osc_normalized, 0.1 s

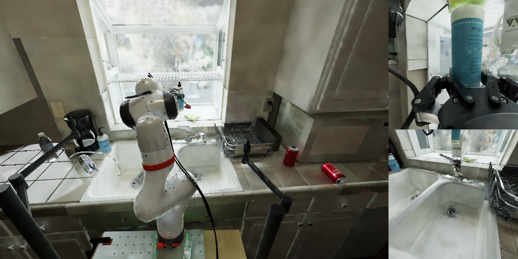R 787 -22 326, 68 -70 -23, 72 70 -2, 59. Camera -478 -87 735, 88 -2 -48, -3 -100 0

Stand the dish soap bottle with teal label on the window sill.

[0.000, -0.008, -0.085, -0.015, -0.017, -0.031, 0.32]
